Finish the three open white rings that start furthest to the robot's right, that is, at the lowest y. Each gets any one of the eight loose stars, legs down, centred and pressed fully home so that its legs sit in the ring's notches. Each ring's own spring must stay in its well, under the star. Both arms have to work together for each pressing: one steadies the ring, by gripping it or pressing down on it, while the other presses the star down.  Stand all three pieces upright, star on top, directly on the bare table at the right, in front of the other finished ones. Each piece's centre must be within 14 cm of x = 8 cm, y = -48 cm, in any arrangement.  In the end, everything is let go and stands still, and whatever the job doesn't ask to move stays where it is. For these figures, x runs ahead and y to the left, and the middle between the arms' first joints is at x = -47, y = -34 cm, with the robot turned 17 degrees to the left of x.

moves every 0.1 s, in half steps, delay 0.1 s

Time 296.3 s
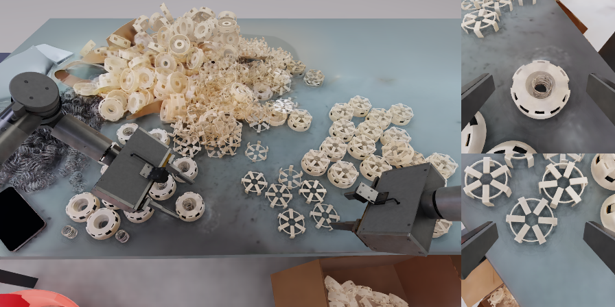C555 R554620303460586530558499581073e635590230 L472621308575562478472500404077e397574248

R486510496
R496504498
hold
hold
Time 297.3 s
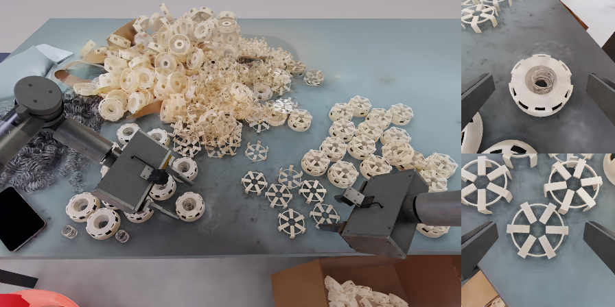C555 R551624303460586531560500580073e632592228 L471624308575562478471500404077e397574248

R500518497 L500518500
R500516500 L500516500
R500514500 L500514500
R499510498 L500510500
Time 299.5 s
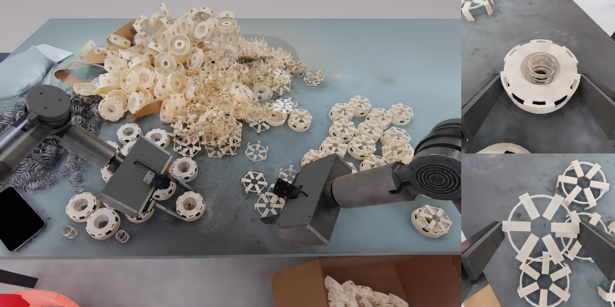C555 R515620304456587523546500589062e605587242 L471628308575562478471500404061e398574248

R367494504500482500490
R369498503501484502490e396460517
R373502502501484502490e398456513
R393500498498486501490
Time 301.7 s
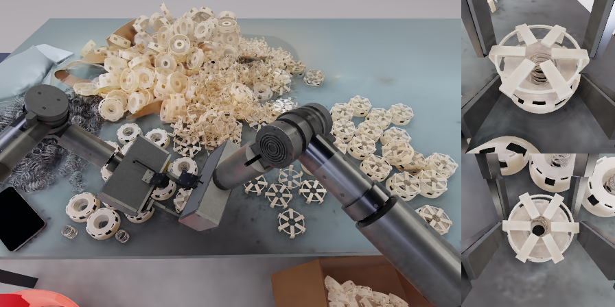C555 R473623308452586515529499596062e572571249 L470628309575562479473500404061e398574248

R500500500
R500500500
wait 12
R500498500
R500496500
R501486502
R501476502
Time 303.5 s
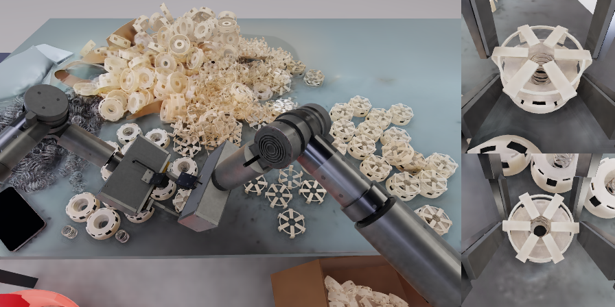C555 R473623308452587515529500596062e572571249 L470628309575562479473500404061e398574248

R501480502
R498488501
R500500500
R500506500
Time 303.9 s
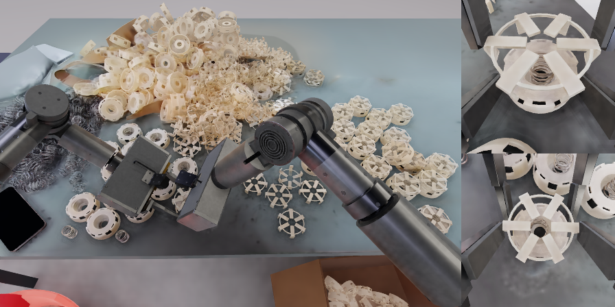C555 R473621307453587515529500596062e572571250 L470628308575562478472500404061e398574248

R500506500
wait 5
R502502499
R503506497
R503510497
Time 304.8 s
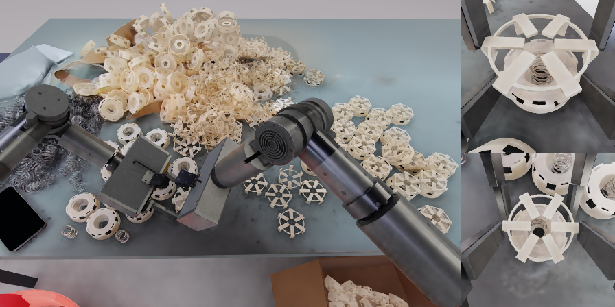C555 R473621308452587515529499596062e572571250 L470628308575562478472500404061e398574248

R502510499498498501490
R502510499
R502512499
R500512500
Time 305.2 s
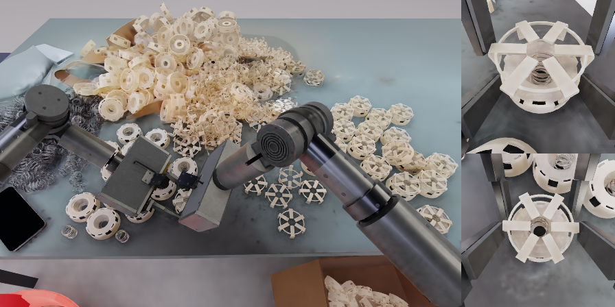C555 R473622308452586514528500596062e573571249 L470628309575562478472500404061e398574248

R500514500
R502512499
R502510499
R500504500
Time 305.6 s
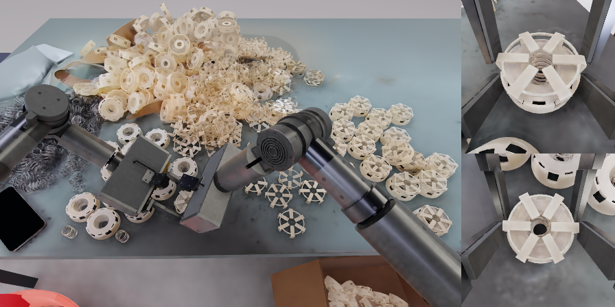C555 R474625308452586514529500596062e573572249 L470628309575562479473500404061e398574248

hold
hold
hold
L503500500500500500516
R500500500 L501500502500500500516
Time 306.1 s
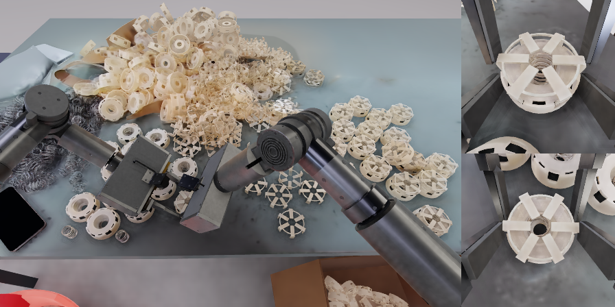C555 R473625308451586514529500596062e573572249 L470628309575562479472500404067e398574248

R502498499 L498500501500500500505
R502498499 L496498501
R509482498 L488486504500498500500
R517466499 L479474509500496500500
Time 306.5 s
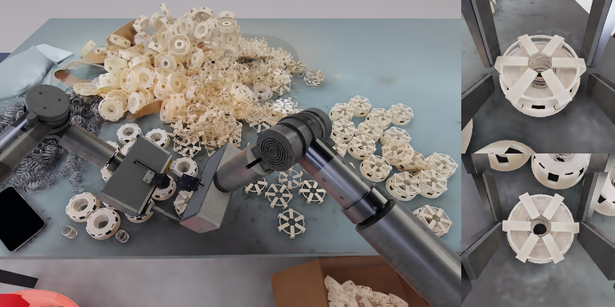C555 R474624307452586514528500596062e574573249 L471628309575562478472500404077e397574247

R556468499 L478460520500480500500
R588478498 L481450531500464500500
R618494497500500500490 L486470534503448500500
R633502496501498502490 L494490541503436500500
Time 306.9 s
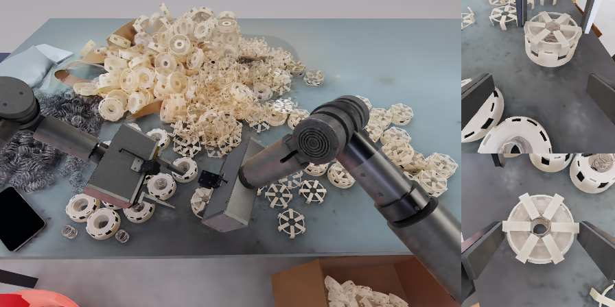C555 R487618306452586514527500596062e584576249 L467619314578562494492500400077e393578241

R641506497 L499502534500434500500
R640506495500500497490 L501504533499436498500
R640506495 L503504533500436497500
R640504495500498500490 L503504533502434499500e591554422
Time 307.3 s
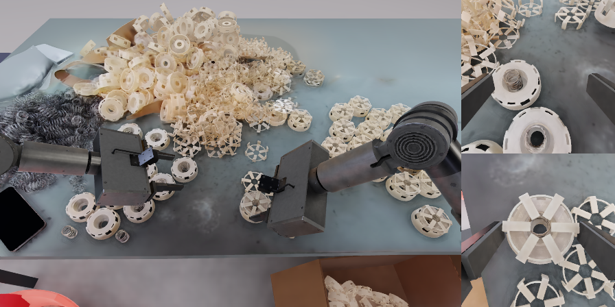C555 R514618304451586513526500597062e606584246 L465618324571562534542501409077e397591224

R640504495 L509506524502448499500e592538439
R638506497 L515506516499462496500
R641506494500500497490 L510512510497478497500
R643504493 L508514501499492498500
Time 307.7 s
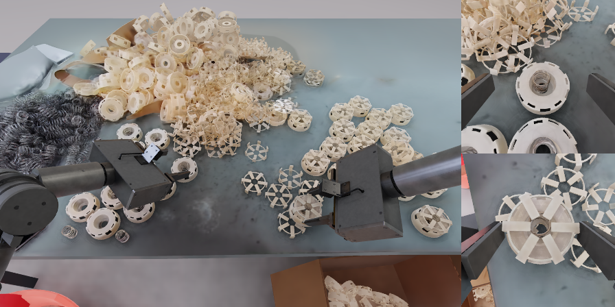C555 R542618303450586512524500597062e626586239 L465619330554562557572501431077e411599213

R640504495500500500490e583500454 L503510500e483500498
R640504493500498500490e581496453 L502506499e473500501
R629510494 L497504500
R621516495
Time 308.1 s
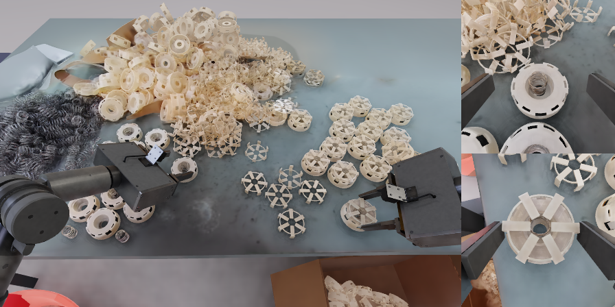C555 R570619301450586511521500598062e644586231 L466620330553562558574501432077e411599211

R587526494
R555532495499500498490
R525526496 Le483498504
R507516499 Le480498503
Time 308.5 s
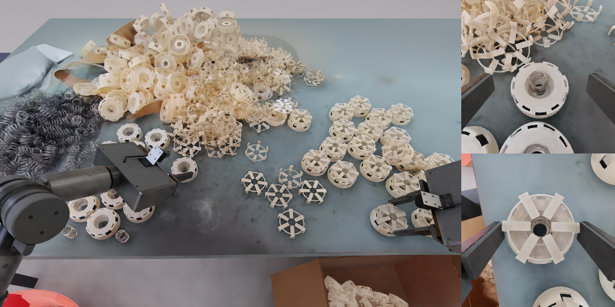C555 R585623301450586511521500598062e653585224 L466620330553562558574500432077e411599211

R502508499
hold
hold
hold
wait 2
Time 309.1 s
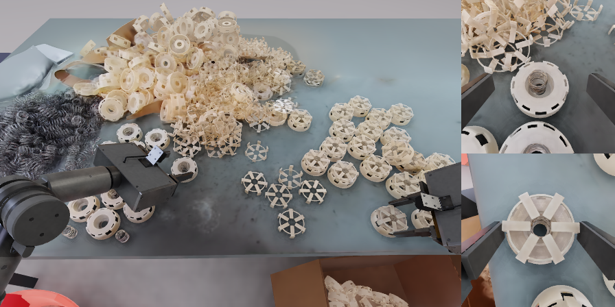C555 R586625301450586511521500598062e653585224 L466620330553562558574501432077e409599212

hold
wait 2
R500500500500500500514
R500500500500500500508
hold
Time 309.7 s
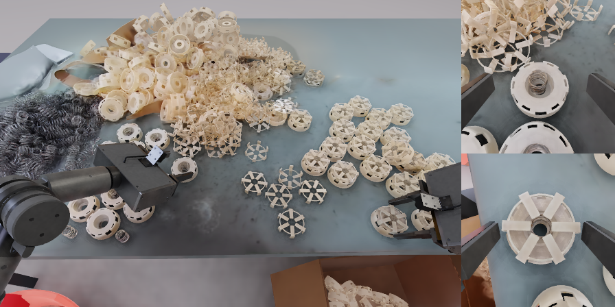C555 R586625301450586511521500598071e653585224 L466620330553562558574501432077e409599212

R500498500
R497476500
R494458499
R469452499500508500500
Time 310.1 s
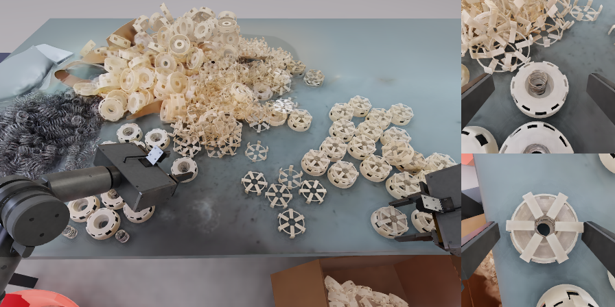C555 R585623299451586510521501598070e653585224 L466620330553562558574501432077e409599212

R444448501502514499500
R406466498503518500500
R378486495501522502500
R366496490501524502500
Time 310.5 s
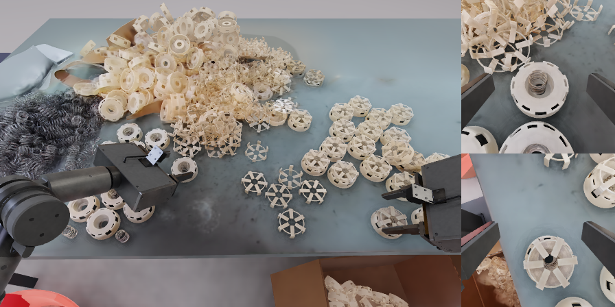C555 R572615300453587517535501594070e646586228 L466620330553562558574501432077e409599212

R360496489501524502500
R362508488501524502500
R368520488501524502500
R399530489500516500500
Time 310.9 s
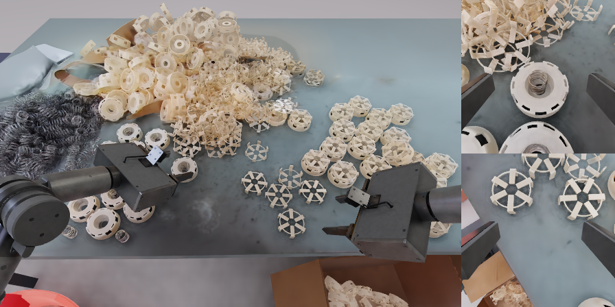C555 R546617299458587527554499584070e628591231 L466620330553562558574501432077e409599212

R426532488498508501500
R463524492
R485512494
R497504500
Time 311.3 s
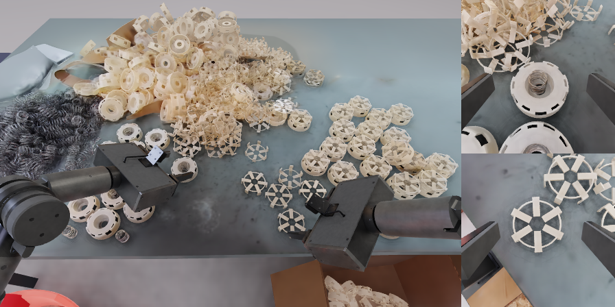C555 R533622298460587529559500581070e617594230 L466620330553562558574501432077e409599212

hold
Re494504492
Re494504492
hold
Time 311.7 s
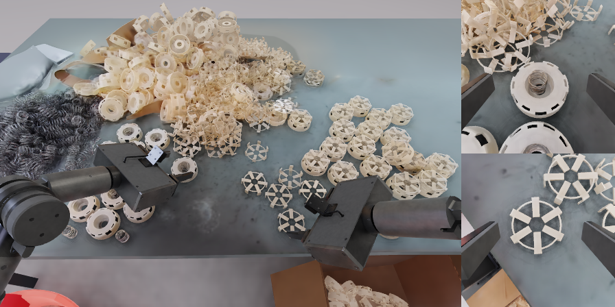C555 R533622298460587530559500581070e616594229 L466620330553562558574501432077e409599212

hold
hold
R499506498 L500508503
R496512498 L501516504
R496510498 L500512500
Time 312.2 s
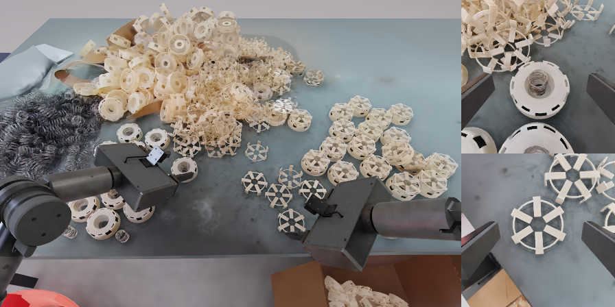C555 R533623298460587530559500581070e616595229 L466621330553562558574500432077e409599212

R499510498 L502512499
R499514498 L501516502500502500500
R499510498 L500512500e488498502
R499510498 L498512501
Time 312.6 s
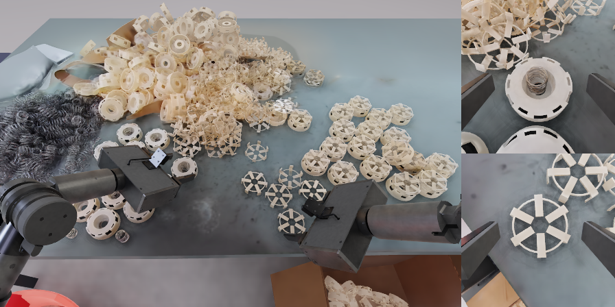C555 R532625298459587530559500581070e616595228 L466624331553562558573500432077e408599212

R500512500 L500516500
R502514499 L499518498
R502514499 L499518498
R500510500 L500512500
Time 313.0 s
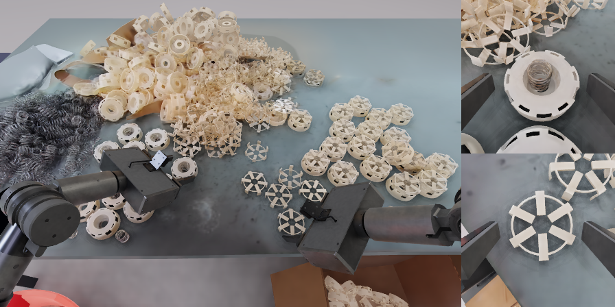C555 R532627297459586529559500581070e616596227 L466627331553561558573501432077e407599211

R500506500 L502506499
R500502500500500500476 L502502499500500500480
R500500500500500500476 L500502500500500500480
R500500500500500500489 L500500500500500500492
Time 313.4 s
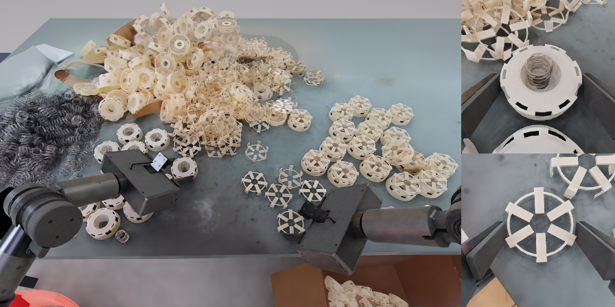C555 R532628297459586529559500581058e616596226 L466628331553562558573501432064e407599211

R500502500500500500489 L500500500500500500495
R500500500500500500489 L500500500500500500495
L500500500500500500495
R500492500 L502492499500502500505
R500484500 L502484499
R494458505500496500490 L514474489500512500500
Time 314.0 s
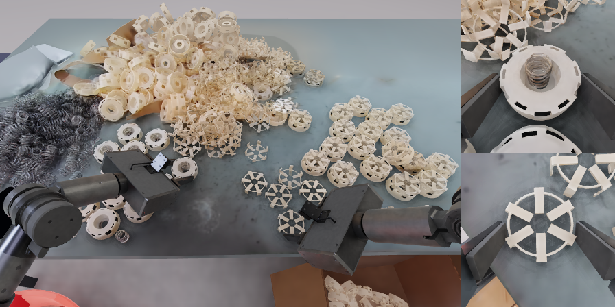C555 R532628297460587529559500581058e615595227 L466628331554562557573500431063e406599212

R485434507501492502490 L531464481500524500500
R448430524503476500490 L551474467501544502500
R418440535503462500490 L569488455503560500500
R394460544501452502490 L572496450500564500500
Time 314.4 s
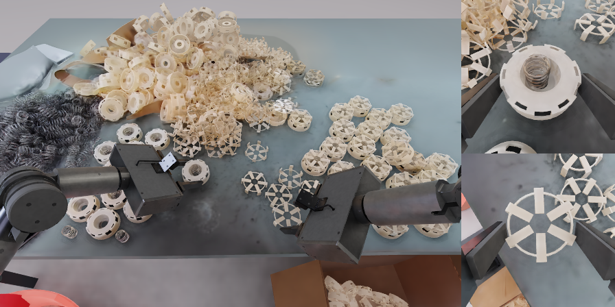C555 R525617299456587523547500588058e610590236 L476622324568561542552500415063e401595219

R382480548500446500490 L574498451500566503500
R403502539500458500490 L569502455500562500500
R426512529500468500490 L568504461500556500500
R458524515500482500490 L548514474501538502500
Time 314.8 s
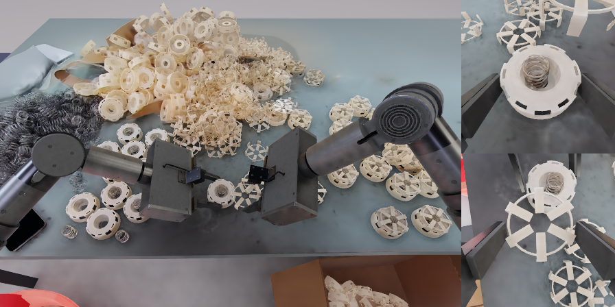C555 R505615308450587507514500599058e596579251 L492624312579562505506501400062e398585235

R481530505e477500493 L533518487500522500500
R496520498e486506488 L513516494498510501500
R497506497 L506506501
hold
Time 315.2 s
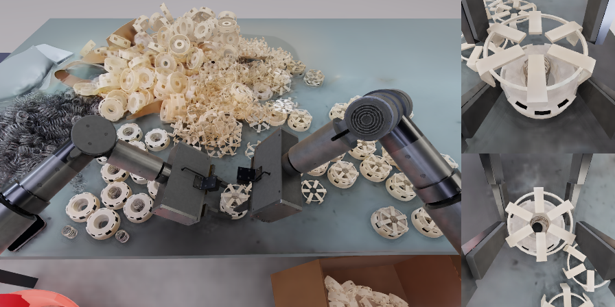C555 R501619309450587505509499600058e592577251 L497628309578562493491500400062e404580242

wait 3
R499504498
R499508496
R499510496
R500510497
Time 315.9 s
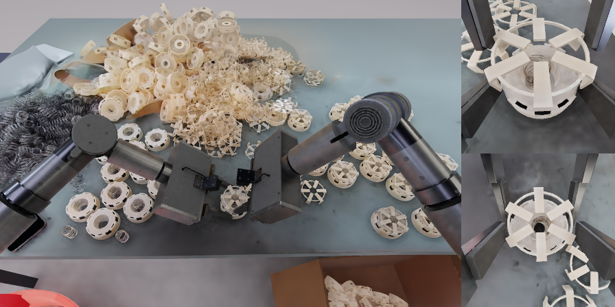C555 R501620309450586505509500600058e592578251 L497628309578562493491500400062e404580243

R500512497
R500514500
R500514500
R500514500
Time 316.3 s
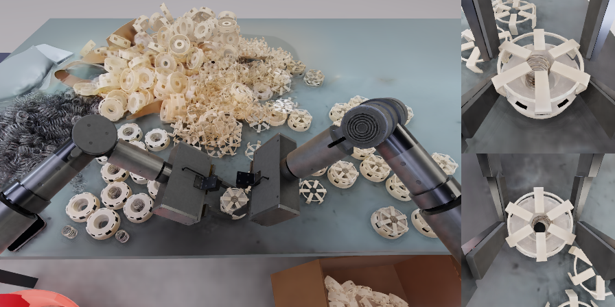C555 R500623309450586505509499600058e592579250 L497628309578563493491500400062e404580243

R502514499
R502512499
R500506500
hold
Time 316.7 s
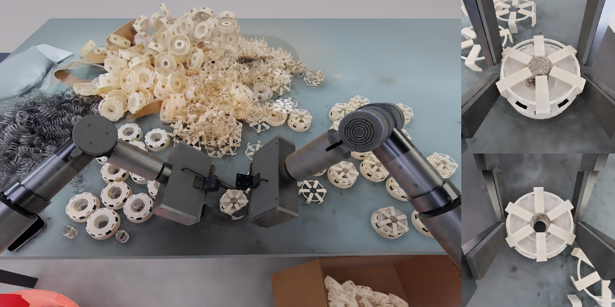C555 R500624309450586505509499600058e592579249 L497628309577563493490500400062e404580243

hold
R500500500
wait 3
L500502500500500500515
R500500500 L500500500502500499515
R500498500 L498498501502500499505
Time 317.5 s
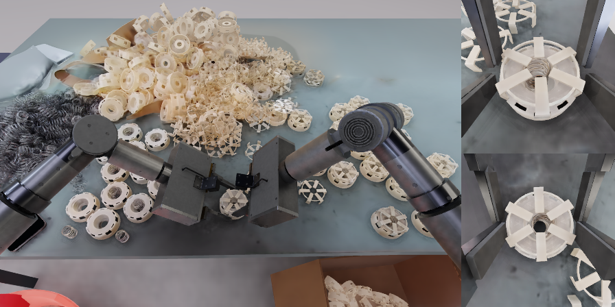C555 R500624309450586505509499600058e592579249 L497628309578563493490500400074e404580243

R500498500 L496498501
R510478500 L487486500
R517460499 L478474502
R551460500 L468460505
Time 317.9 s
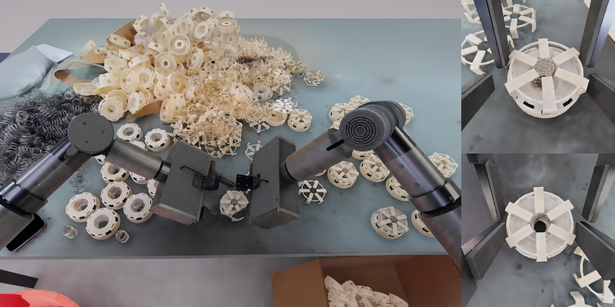C555 R501622307450587504509500600058e593579249 L497625309578562493490500400077e403580243

R584468499 L459452507
R615486500 L458450508
R631500497 L461454509
R640506495 L472468507
